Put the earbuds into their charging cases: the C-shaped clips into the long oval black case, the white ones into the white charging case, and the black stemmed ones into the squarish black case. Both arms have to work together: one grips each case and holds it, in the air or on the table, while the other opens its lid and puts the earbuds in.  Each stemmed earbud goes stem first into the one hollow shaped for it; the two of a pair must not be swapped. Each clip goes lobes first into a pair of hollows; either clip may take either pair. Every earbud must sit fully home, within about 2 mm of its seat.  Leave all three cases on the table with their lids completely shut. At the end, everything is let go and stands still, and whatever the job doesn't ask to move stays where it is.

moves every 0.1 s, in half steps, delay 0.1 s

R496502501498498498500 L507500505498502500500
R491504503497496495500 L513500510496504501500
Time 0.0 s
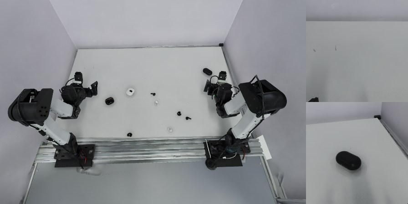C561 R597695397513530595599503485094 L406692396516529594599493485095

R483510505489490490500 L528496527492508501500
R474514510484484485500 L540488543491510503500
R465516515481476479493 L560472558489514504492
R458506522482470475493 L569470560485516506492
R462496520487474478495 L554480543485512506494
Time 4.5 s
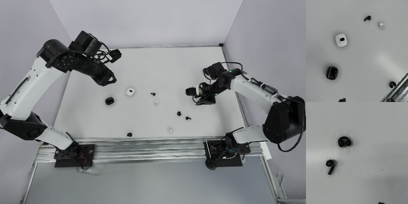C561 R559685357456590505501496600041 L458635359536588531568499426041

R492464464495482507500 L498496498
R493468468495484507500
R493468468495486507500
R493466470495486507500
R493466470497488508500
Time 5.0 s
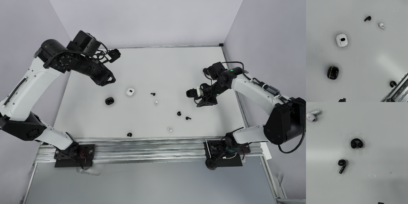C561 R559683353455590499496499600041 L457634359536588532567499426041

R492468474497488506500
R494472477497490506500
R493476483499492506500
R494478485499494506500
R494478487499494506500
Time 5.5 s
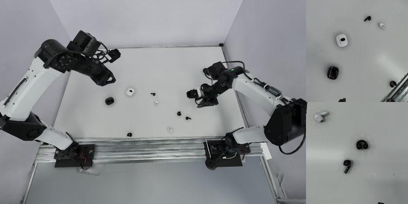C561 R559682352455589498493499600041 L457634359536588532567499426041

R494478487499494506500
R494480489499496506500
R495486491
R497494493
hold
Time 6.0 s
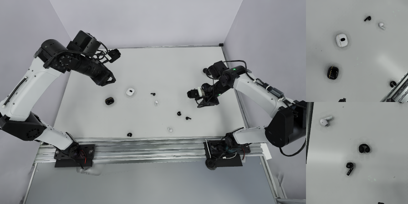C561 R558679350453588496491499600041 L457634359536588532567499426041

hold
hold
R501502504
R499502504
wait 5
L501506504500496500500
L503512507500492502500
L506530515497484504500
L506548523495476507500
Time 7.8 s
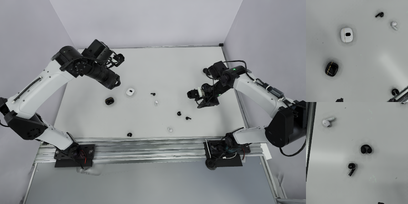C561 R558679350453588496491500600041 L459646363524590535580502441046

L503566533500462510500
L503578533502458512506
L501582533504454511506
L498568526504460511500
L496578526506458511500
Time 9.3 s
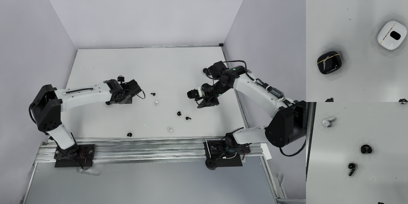C561 R558679350453588496491500600041 L456692367477581554597518515067

L451562502548456504500
L461540506540466502500
L461532506538470502500
L461524504536474502500
L458526499534478505500
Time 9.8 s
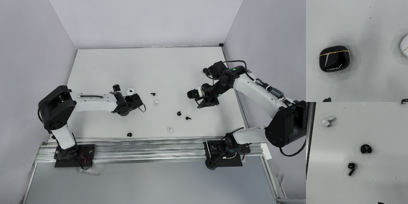C561 R558679350453588496491500600041 L451701366468570564593509536070

L462524498527482508500
L466518499525484508506
L468512499523486508506
L466512497521488509500
L462514496520490511500
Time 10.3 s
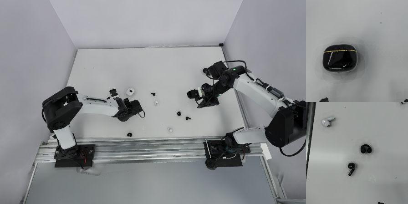C561 R558679350453588496491500600041 L449704365465563569590502544075

L464512496517492511500
L466510497516492513500
L468508497517492511500
L472506498514494512500
L472504498510496514500
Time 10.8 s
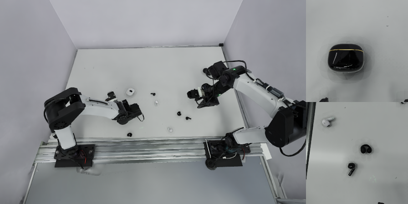C561 R558679350453588496491500600041 L447706364463558572588497548075

L476502500508498515500
L476500500506498515500
L476502500505498517500
L474502498503498517500
L476502498504498515500
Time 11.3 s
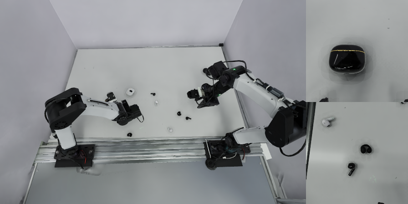C561 R558679350453588496491500600041 L446706365462556573587497548075

L480500497500500512500
L488498498501500508500
L494498499
hold
hold
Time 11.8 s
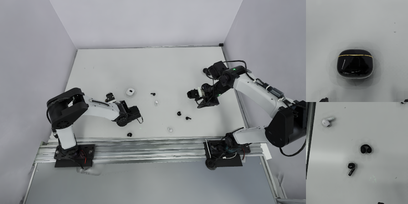C561 R558679350453588496491500600041 L443706364458553574587501549075

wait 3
L495504505
L490508511
L478514521498498500500
L473518532
L481514531
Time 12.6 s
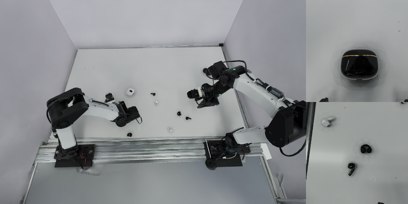C561 R558679350453588496491500600041 L440708365457553573587503549075

L485514532
L495512532503504492500
L493514533503502492500
L495510530503502492500
L503506529503502492500
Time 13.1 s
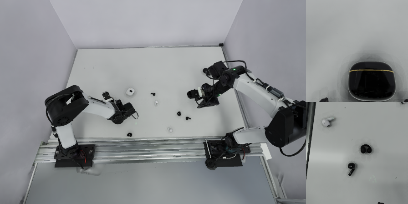C561 R558679350453588496491500600041 L435711369455553572586504550075

L504508525503504494500
L500510522501502494500
L498512522
L501510518
L503510519
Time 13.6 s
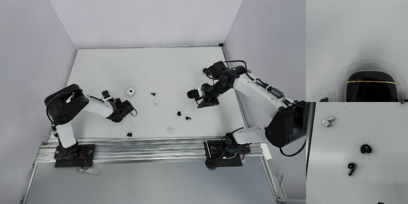C561 R558679350453588496491500600041 L434712372456552573587503550075

L503510517
L504508515
L504506511
L507506509499502494500
L505506507499502494500
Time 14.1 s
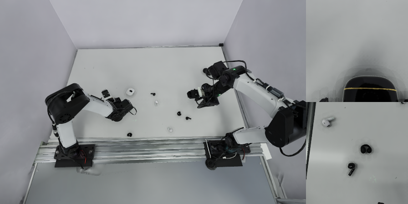C561 R558679350453588496491500600041 L434713374456552573587503550075

L505506507
L506506503
L506504501
L504502499
hold
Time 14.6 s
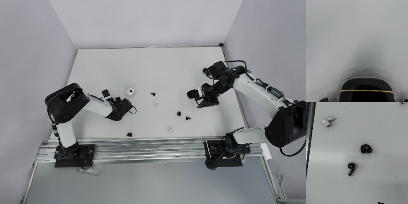C561 R558679350453588496491500600041 L434713374458553573587501549075

hold
hold
hold
L500498500500500500469
L500498500500500500469
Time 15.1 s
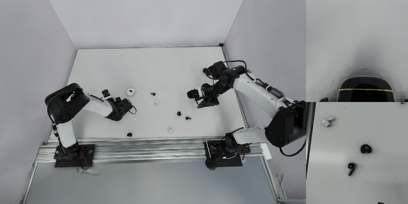C561 R558679350453588496491500600041 L434714374458554573587501549066

L500498500500500500479
L500498500502500500491
L500498500502500500491
L500498500502500500491
R497496504498502500500 L500494500
R495494505496506497500 L500488500
R488486514492514497500 L508474503502502500490
R482478521488524496500 L515462505502506500490
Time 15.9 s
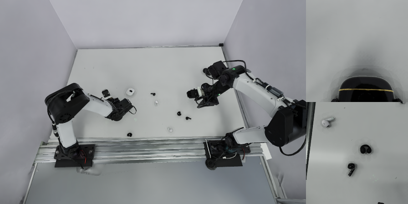C561 R557679351453588496492501600041 L434714374458554573587501549054

R475470530483534493500 L542450517504514501490
R470466534479544493500 L567440527508522499490
R471468530477546492500 L589444537512530498490
R476472524477546492500 L603450539514534498490
R481478517477542492500 L603456541517534497490
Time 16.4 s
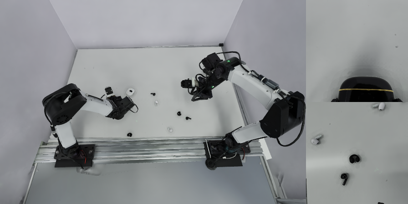C561 R550673358454589498512508599041 L441709377465552578592504539054

R481480517477542492500 L609454542519534497490
R479482517479540493500 L611456540520534499490
R479482517479540493500 L610460536520534501490
R477482517481540493500 L612454532524534502490
R475480516481540493500 L613448530526534500490
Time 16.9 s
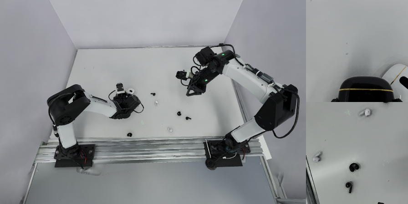C561 R545669363456590499534518592041 L458704382481545587598504520054

R477482515481538493500 L609444526527532498490
R475482516481540493500 L610436522531532499490
R475484516481542493500 L613430518533530499490
R475486514483540493500 L607430515531528499490
R475486514483540493500 L604424511535528497490
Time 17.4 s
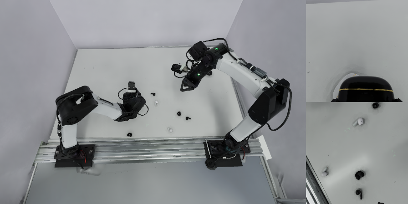C561 R538665366458591499553525581041 L475699384497534594600508500054

R473486514483542493500 L601416504537526498490
R475486514483540493500 L591420502535524497490
R473486514483542493500 L592412494539522498490
R472488512483544493500 L591406488541522496490
R476488510485540494500 L581410487539518496490
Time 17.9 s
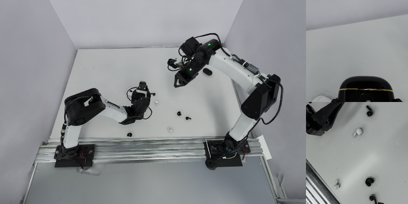C561 R531662370460592501570530565041 L489691383511519598598514486054

R472490510485542495500 L576404478541516494490
R472490512485544495500 L571398473545514495490
R476490510486540496500 L557404475539512494490
R470490511485544495500 L549406469540510492490
R464490510483548495500 L540408466538508492490
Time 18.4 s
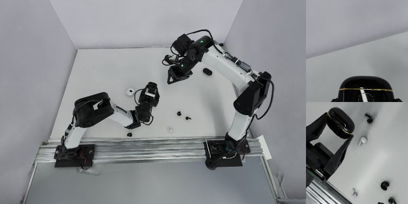C561 R524660371461592502582534546041 L501681378521500598595523480054

R458490511480554497495 L533416469534506489490
R456492509480554497495 L525430472528504490490
R475498504485544495500 L515444480520502489490
R479500503486540496500 L512454490514502488490
R483502503489536494500 L509462495510502487490
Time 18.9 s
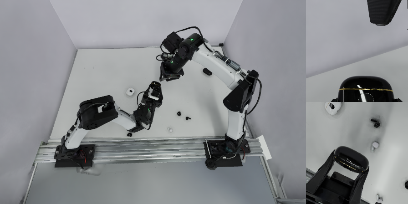C561 R515659372461592503591537520037 L504674375522488597595526482054

R481500505490534496500 L511470496508502489490
R485502506492526497500 L511472496508504489490
R493506503495522495500 L511474496506504489490
R495506505497520495500 L509478495506504489490
R491506505497518495500 L509484495503504492490
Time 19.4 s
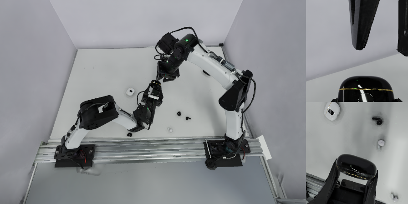C561 R511659373462592504593538505037 L504672375521485597596524483054

R491506507498516498500 L507490497503504496490
R493508507498514498500 L507498497
R497510508500510498500 L504500499
R499508508502508498500 L504502499
R499508508503504496500 L504502501
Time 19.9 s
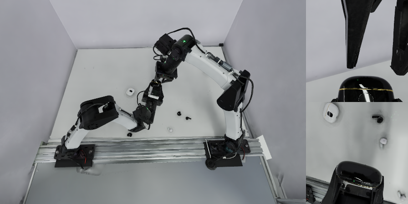C561 R509660372462593504593538498037 L505670374522483596596522482054

R501508508 L502502500
R501508508
R503506509
R503504509
R503500507
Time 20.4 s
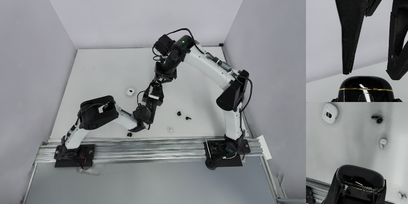C561 R509661373464593504593537497037 L506670374523483596596522481054

R501500504
hold
hold
hold
hold
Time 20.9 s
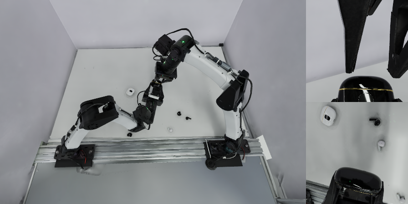C561 R509661373465593505593536497037 L506670374523483596596522481054

hold
hold
hold
R494504501500502502463
R491510503498504502463
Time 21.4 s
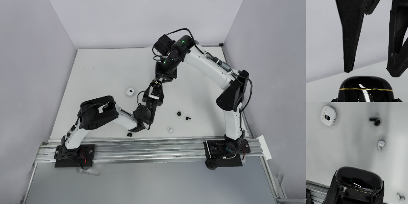C561 R509661373464593505593536497020 L506670374523484596596523481054

R490518500498502502480
R492526499
R496528501
R501528504
R503522507
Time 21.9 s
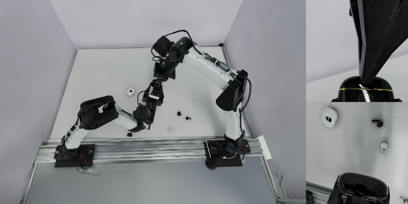C561 R508663374463593506593537496000 L506670374523484596596523481054

R504524511
R505528509
R505528509
R507526509
R510522512
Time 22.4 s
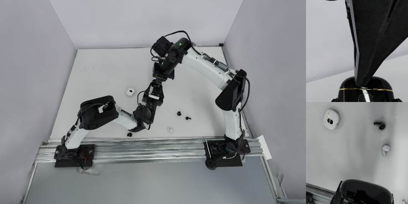C561 R506664375463593506593537496000 L506670374523484596596523481054

R512520514
R514518516
R515518523496500497500
R514516527
R514514527 L498496500
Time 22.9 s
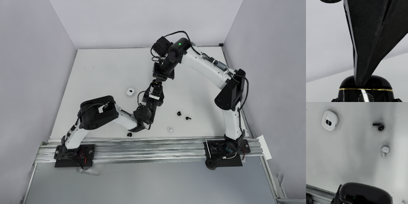C561 R507665377463593506593537495000 L506671374523485596595524481054

R515514521 L498494498
R516518517 L498494498
R514520514496496497500 L498494500
R514522514494496497500 L498496500
R514524514494496497500
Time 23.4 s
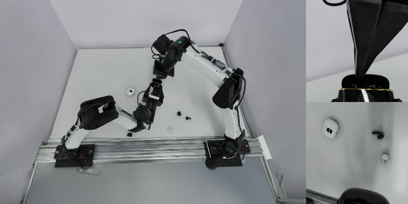C561 R507666381463593507593537495000 L505671374522484596596523481054

R515516519
R517502523 L502504500
R521480524 L504504501
R527468523 L504504501
R527474510 L504504501
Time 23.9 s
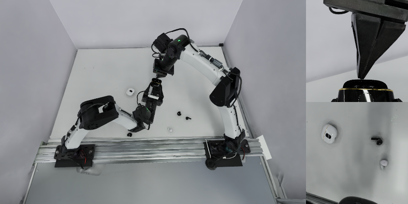C561 R507666386463592508592538495000 L505670374522483596596521482054

R527488498495496495500 L504504501
R526506488491496492500 L504504501
R522510487491496494500 L502504500
R518508491493496495500 L502504500
R517508495494496497500
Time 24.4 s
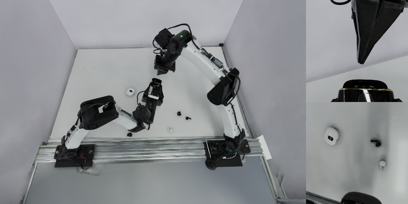C561 R509663386463593508593537495000 L505670374522483596596522481054

R515506496494498497500
R511506498
R507504497
R501504496
R499504496
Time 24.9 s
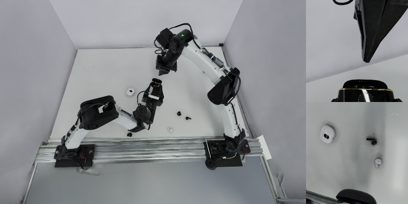C561 R511664386464593506593536495000 L505671374523484596596523481054

hold
hold
hold
R498496502
R498496502
